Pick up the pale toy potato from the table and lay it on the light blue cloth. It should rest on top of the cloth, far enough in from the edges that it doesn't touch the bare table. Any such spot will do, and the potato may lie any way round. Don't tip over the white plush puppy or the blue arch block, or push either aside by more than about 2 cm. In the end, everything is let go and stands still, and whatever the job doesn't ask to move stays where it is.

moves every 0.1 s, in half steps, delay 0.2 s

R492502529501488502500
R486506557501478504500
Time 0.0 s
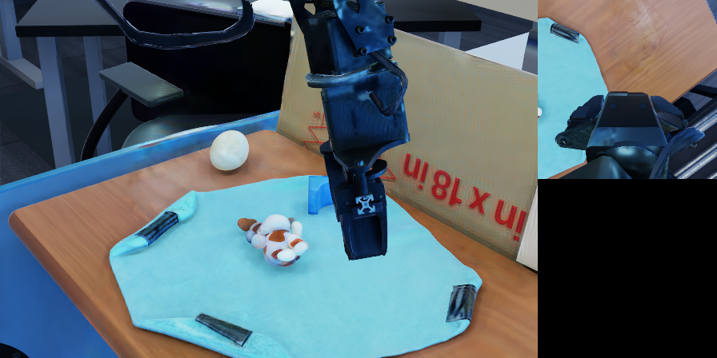C528 R514567354520597485498515599052

R481506572502472506500
R480510575500470506500
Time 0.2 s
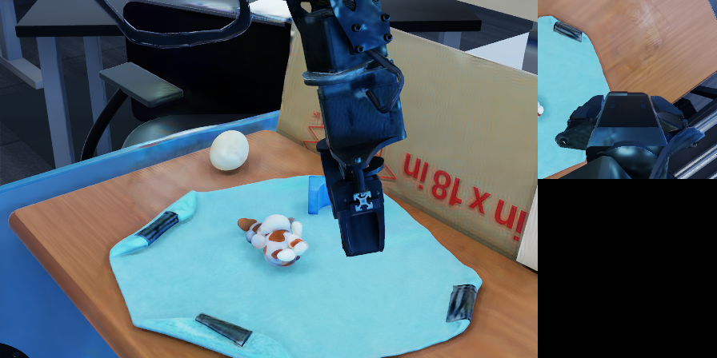C528 R513567356521597486494515599052

R478512575500470506500
R477512576501470508500
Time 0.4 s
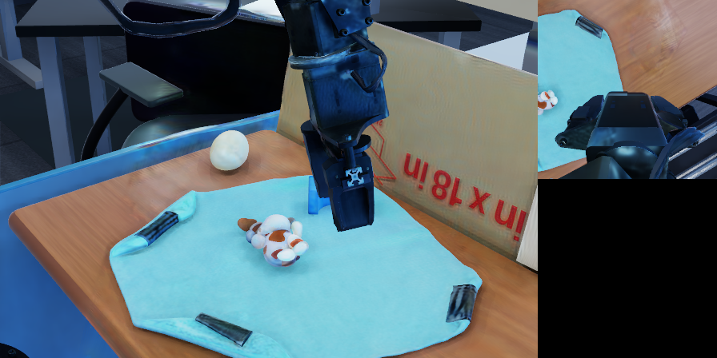C528 R512567363522597489485515598052

R478514574501472508500
R480514573500472506500
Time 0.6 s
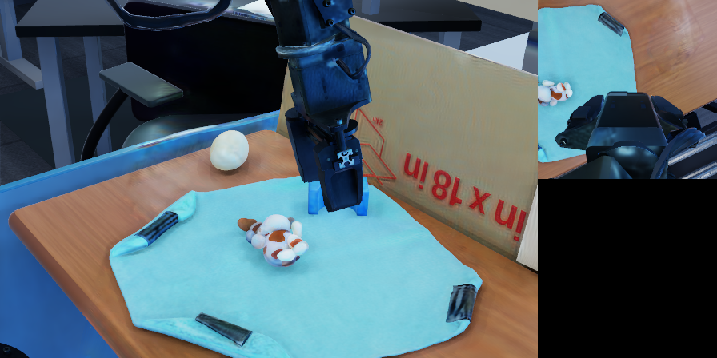C528 R509567372521597492473514595052

R478514574501470508500
R476514574501470508500
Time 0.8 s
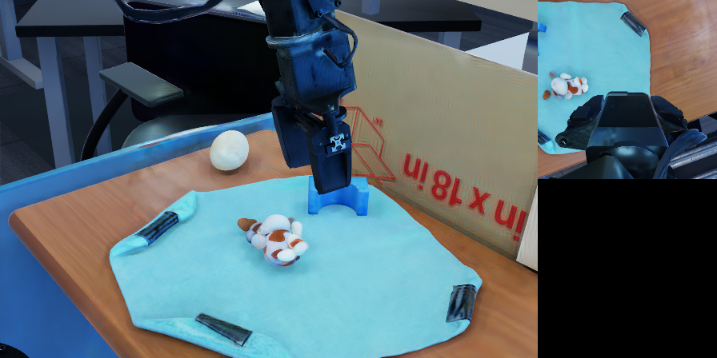C528 R508568379520598494464514592052

R476516574500472506500
R475516572499472507500
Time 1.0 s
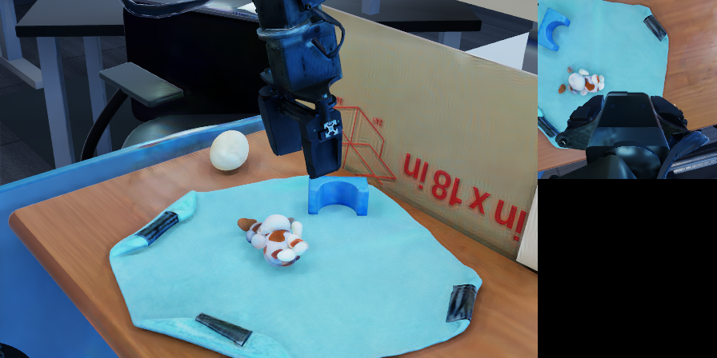C528 R506568386519598496454512588052

R475516572499472509500
R478518574501472508500
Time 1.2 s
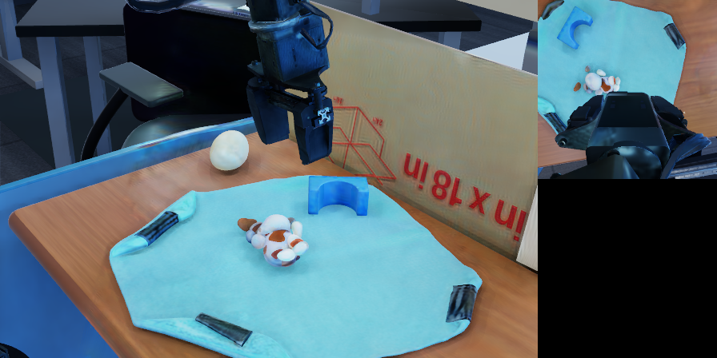C528 R504569391518598498448512584052

R478520574500472506500
R477520572500472506500
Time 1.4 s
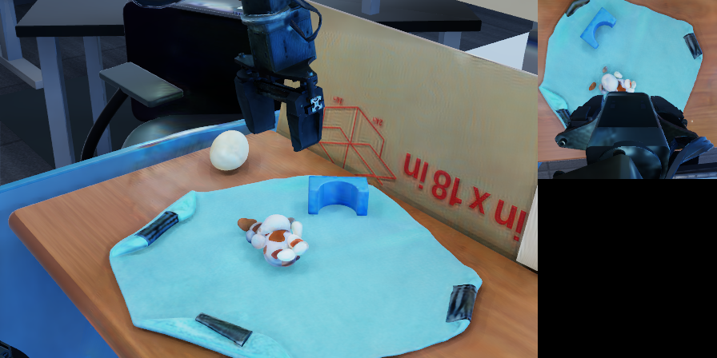C528 R502570400516599500437510577052

R474520571501472508500
R474520571499472509500
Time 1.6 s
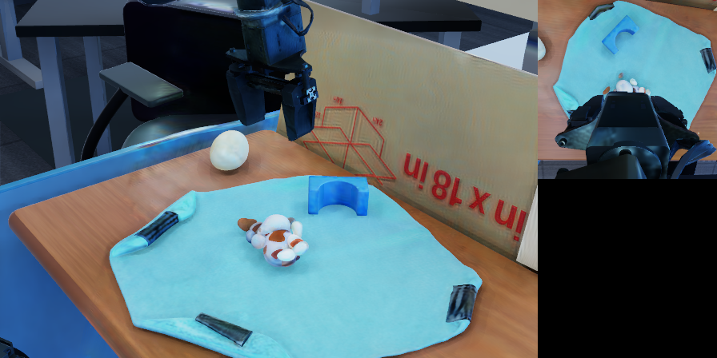C528 R501571405515599501432510572052

R475524572499474507500
R475526572500472506500
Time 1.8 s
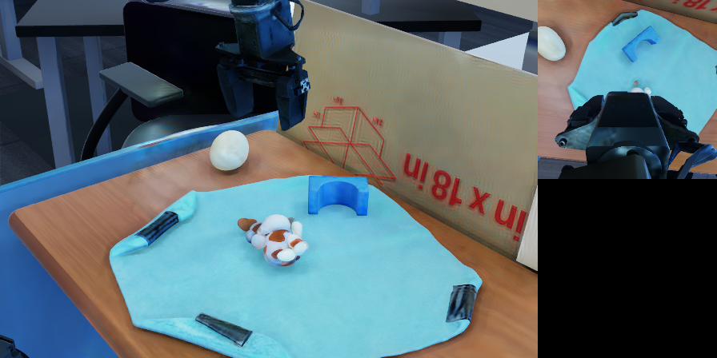C528 R499572412513599503425508565052

R474526571500472506500
R474526571499474507500
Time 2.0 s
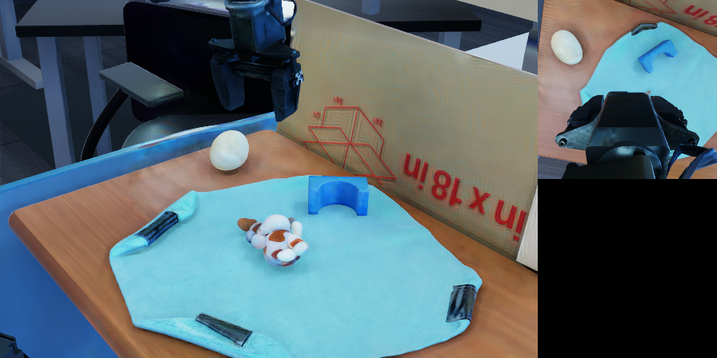C528 R497573419511599504419507558052

R476526570499472507500
R475530566500474506500
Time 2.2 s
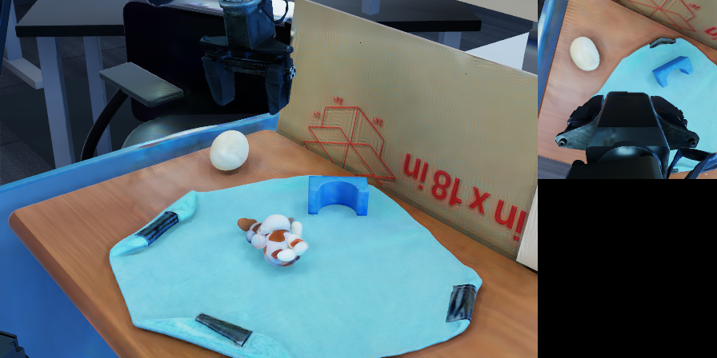C528 R494574428509599506412505548052

R480526542500484506500
R486526534500486506500
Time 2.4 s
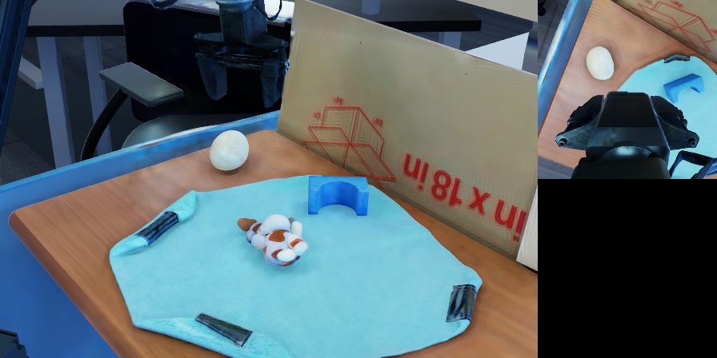C528 R493575433508599506409505541052

R486522536500484504500
R487524533500486504500
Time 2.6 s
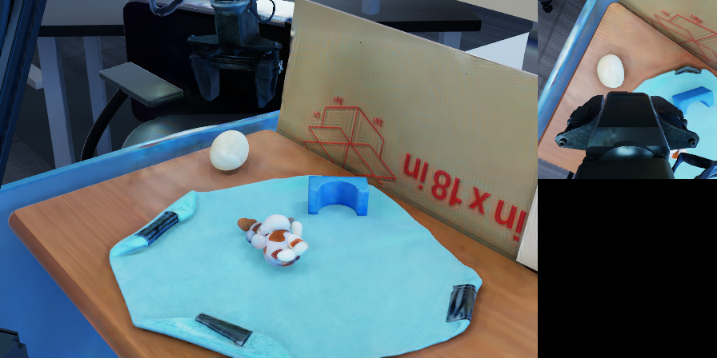C528 R492577437506600507407503536052

R483526528498488505500
R488520518500492504500
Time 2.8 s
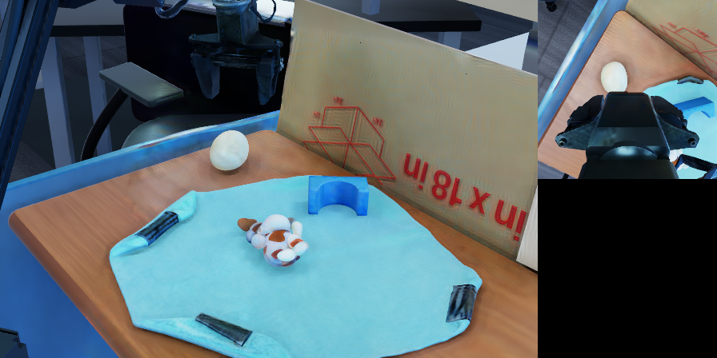C528 R491578440505600507405503532052

R493522509
R496524506
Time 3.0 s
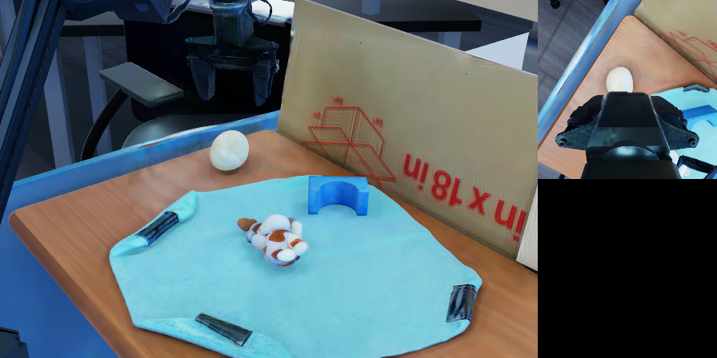C528 R490579442504600507404502529052

R495528504
R495528504
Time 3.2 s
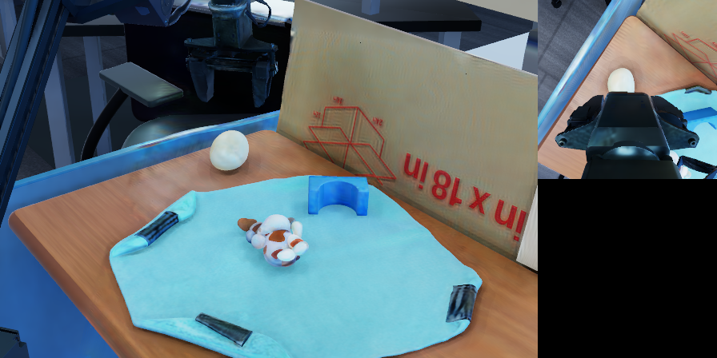C528 R490580443504600507404502528052

R495528504
R494530502
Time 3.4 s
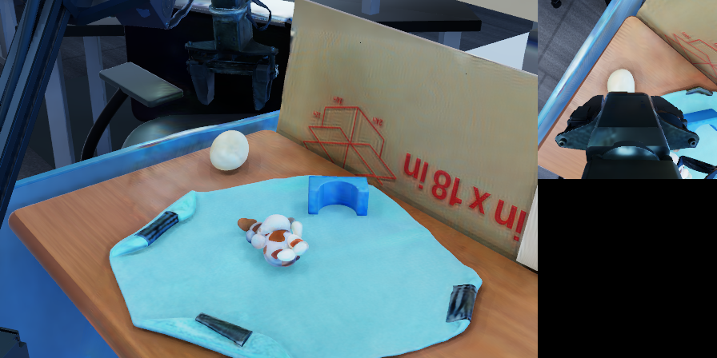C528 R490581443504600507404502528052

R494524500
R494520500
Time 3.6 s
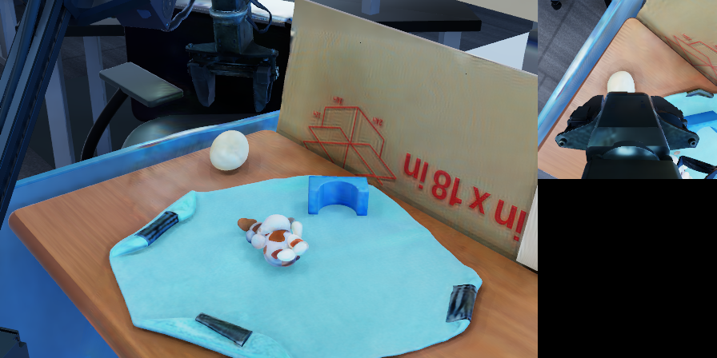C528 R490582443504600508404502528052

R494516502
R494514502
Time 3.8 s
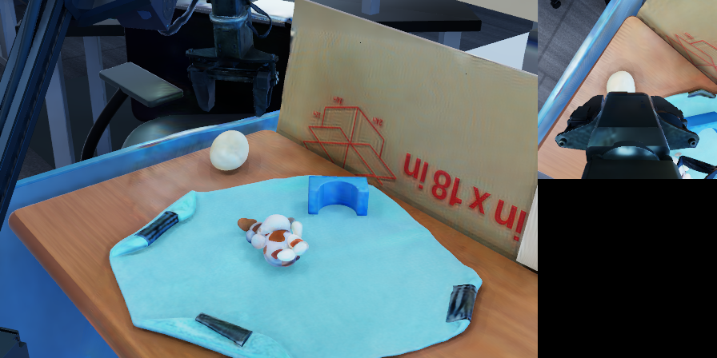C528 R490583443504600507404502528052

R494514502
R494516502
R496512501
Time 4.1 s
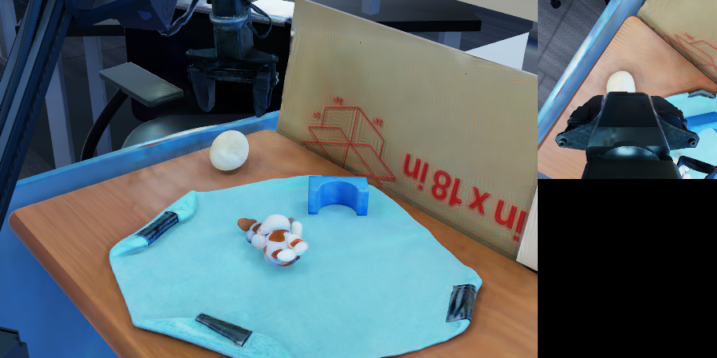C528 R490583443504600507404502528052

R496506501
R498504501
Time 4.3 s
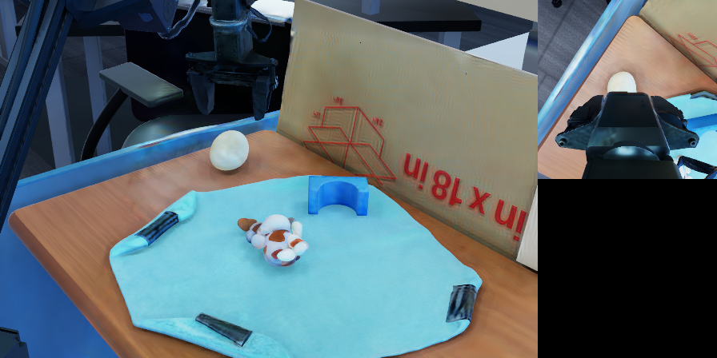C528 R490584443503600507404501528052

hold
hold
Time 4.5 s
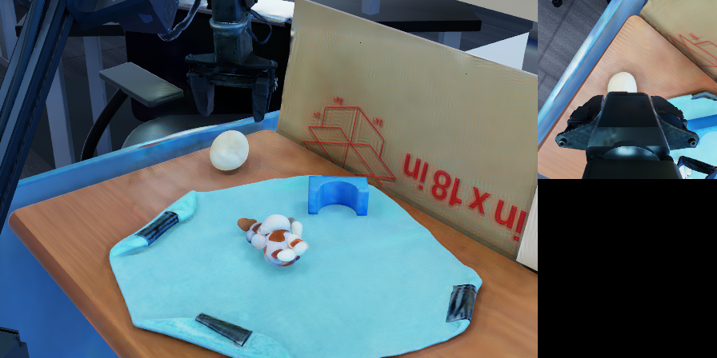C528 R490585444503600507404501527052

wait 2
R492520501498498501500
R487538501
R487534501496498500500
R494528500
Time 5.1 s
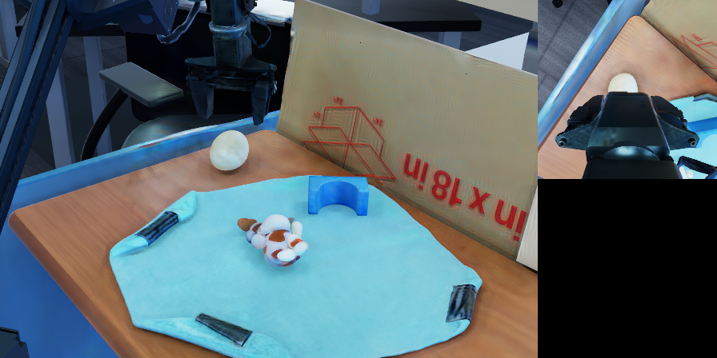C528 R489588444503600507404501527052

R499524503
R504522500
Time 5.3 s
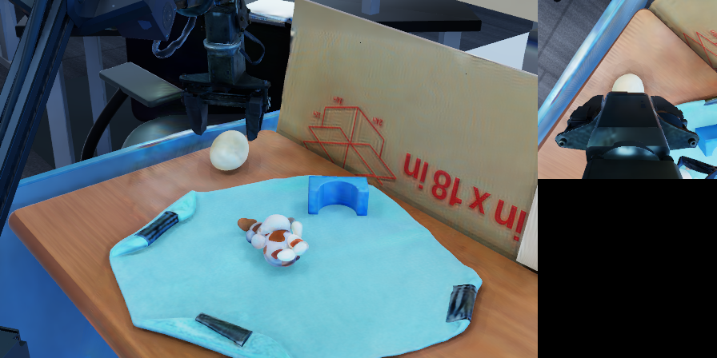C528 R488591444502600506403501526052

R504520499
R504512499
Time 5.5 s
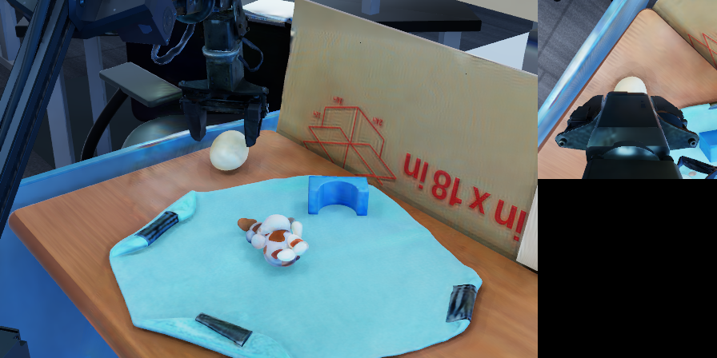C528 R487593444502600506403501525052

R504510499
R504512499
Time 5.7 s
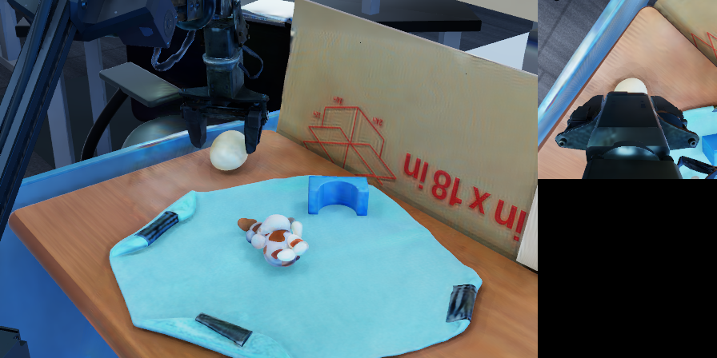C528 R487595444502600506403501525052

R504516499
R504516500
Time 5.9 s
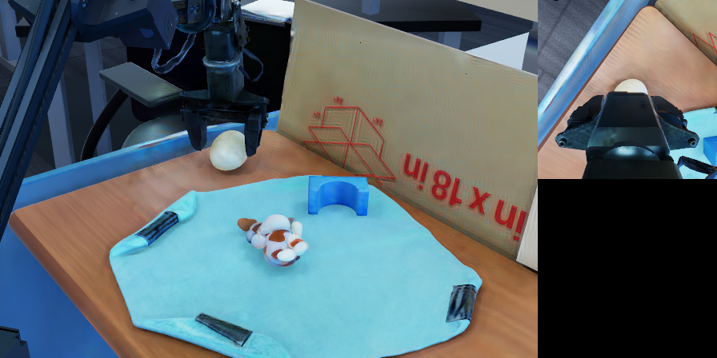C528 R487596444502600506403501525052

R504512499
R504504500
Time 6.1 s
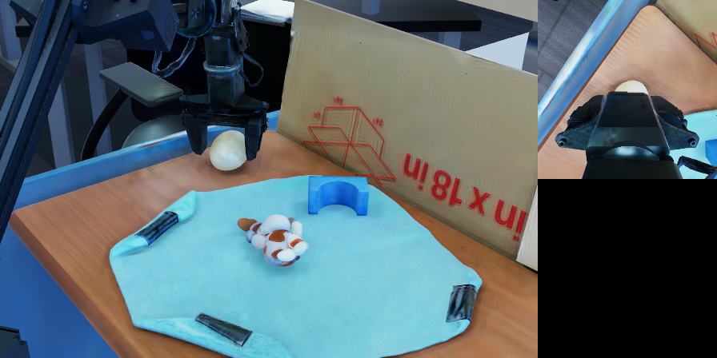C528 R488597445502600506403501525052

hold
hold
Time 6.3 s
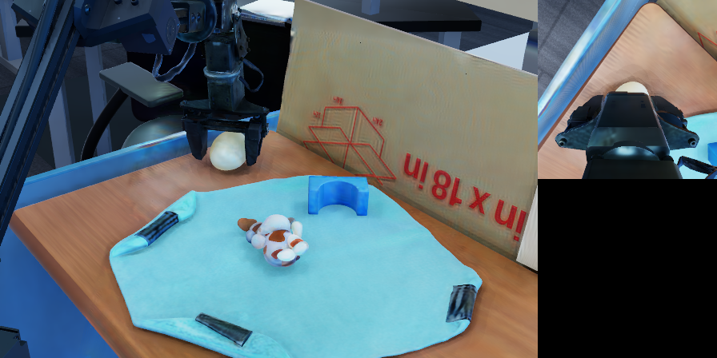C528 R488598444502600505403501525052

hold
R504496500
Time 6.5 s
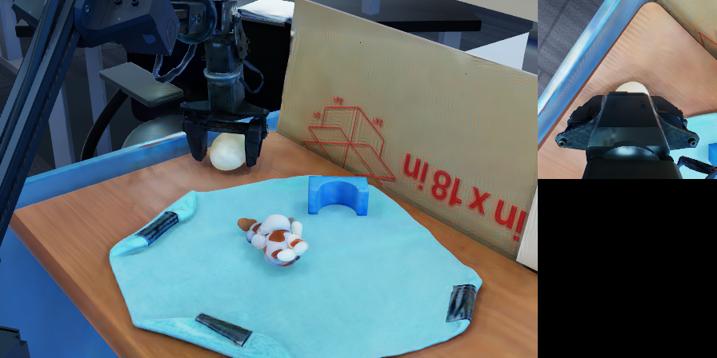C528 R487599444502600505403501525052

R503496501
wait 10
R502502499500500500460
R500500500500500500460
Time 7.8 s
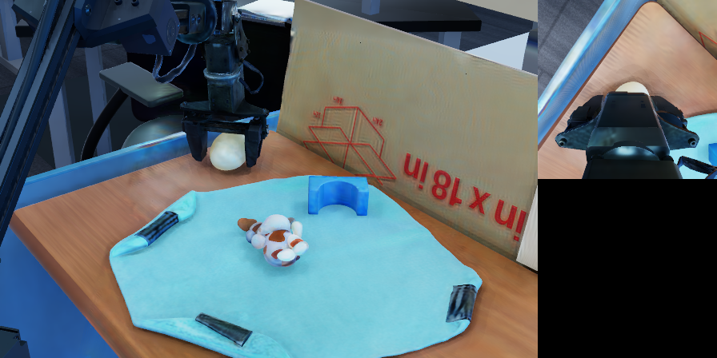C528 R487599444502600505403501525052

R500500500500500500460
R500500500500500500460
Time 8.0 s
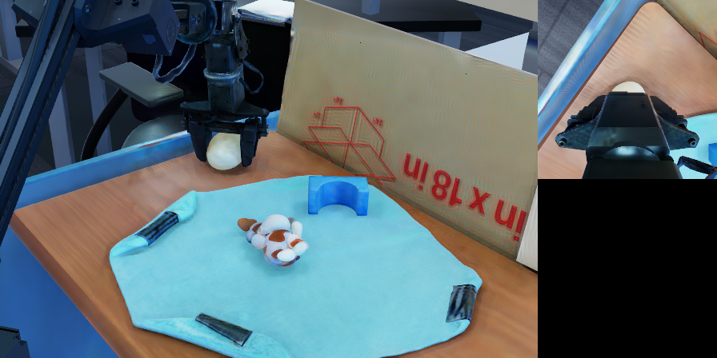C528 R487599444502600505403501525041

R500500500500500500460
hold
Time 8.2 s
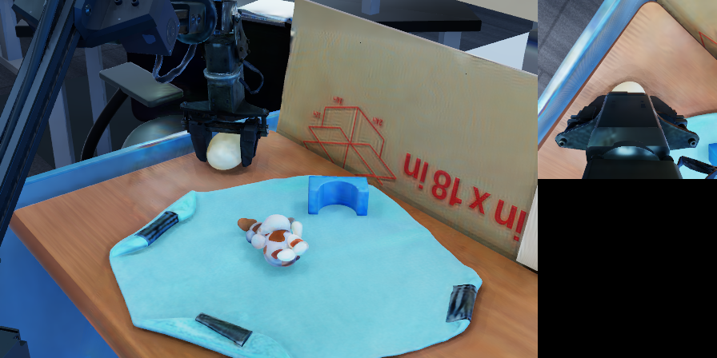C528 R487599444502600505403501525041

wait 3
R500472489
R498444479
R497444460
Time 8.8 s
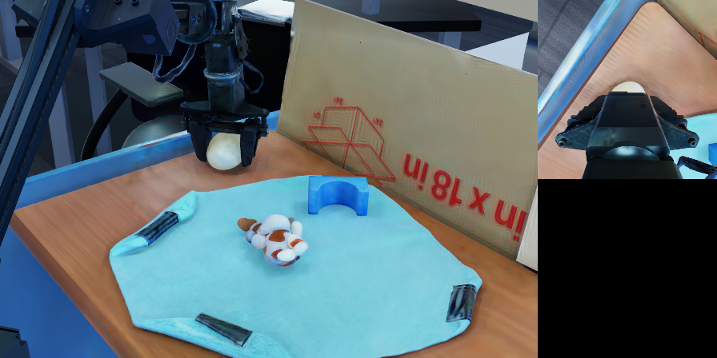C528 R487599444502600505403501525041

R498438451
R497450439
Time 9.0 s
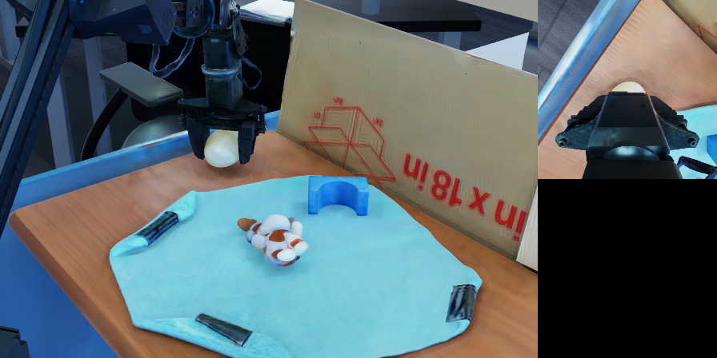C528 R487595441502600504403501525041

R500462435
R504470429
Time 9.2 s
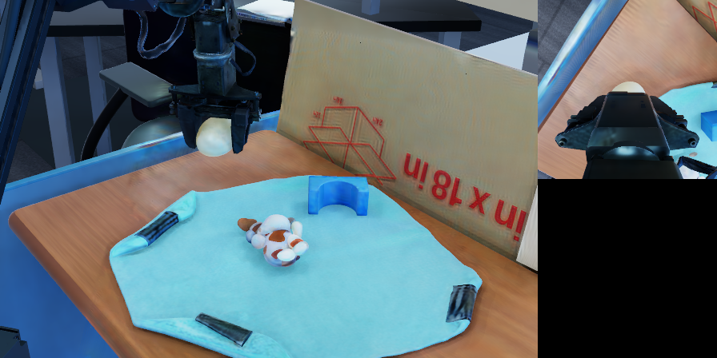C528 R485590436501600503403501525041

R505476427
R503480428
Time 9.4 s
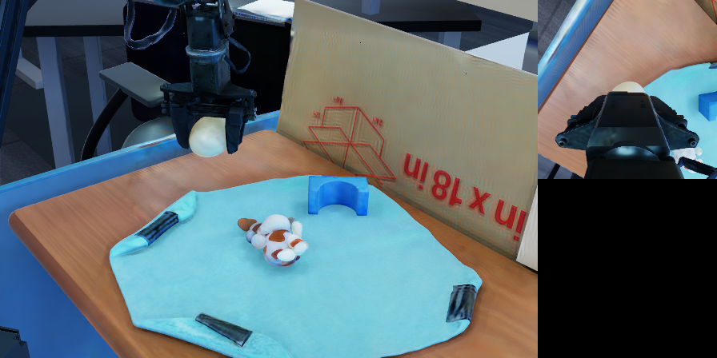C528 R484588429501600503403501524041

R502486428
R501492426
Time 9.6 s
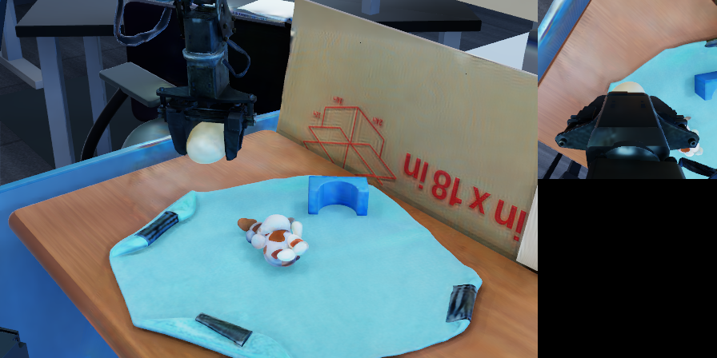C528 R484586420501600503403501524041

R501496426
R501502426
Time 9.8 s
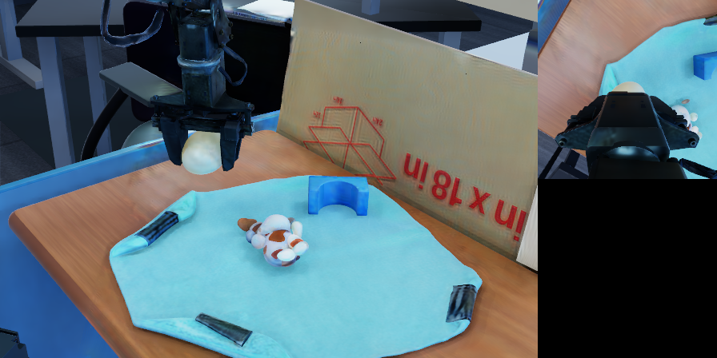C528 R483586413501600503403501524041

R501506426
R500516431
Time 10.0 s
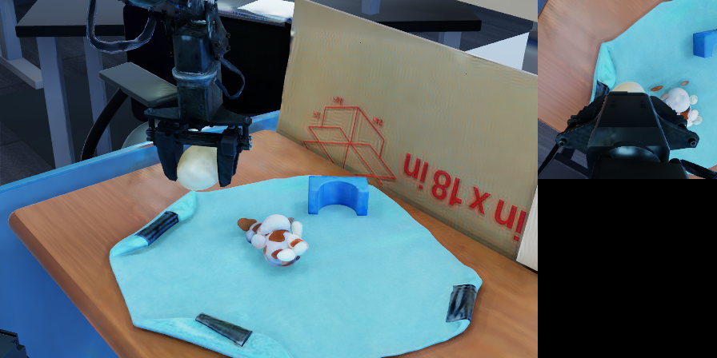C528 R483586408501600503403501524041

R502522441
R501516459
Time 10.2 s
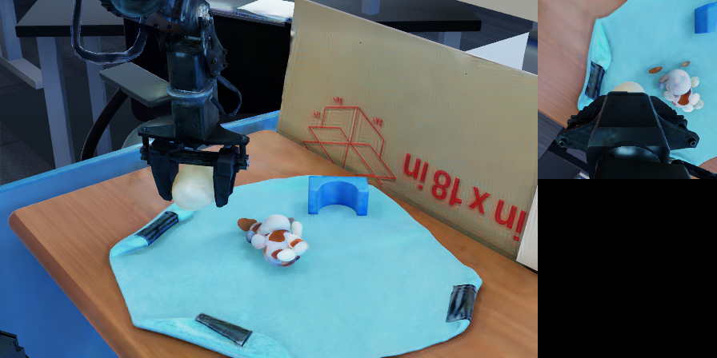C528 R483588401502600503403501524041

R500518474
R501522482
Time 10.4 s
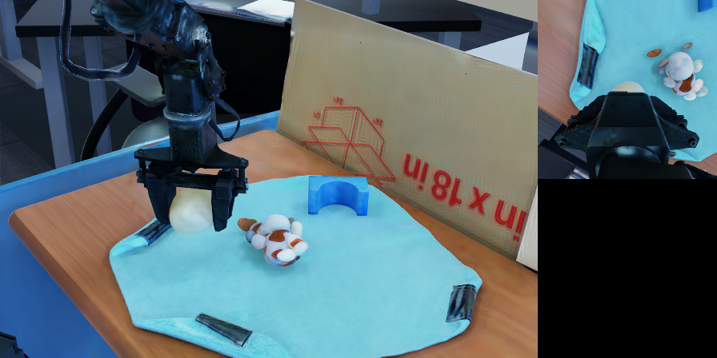C528 R483590395502600503403501524041

R501524482
R503522486
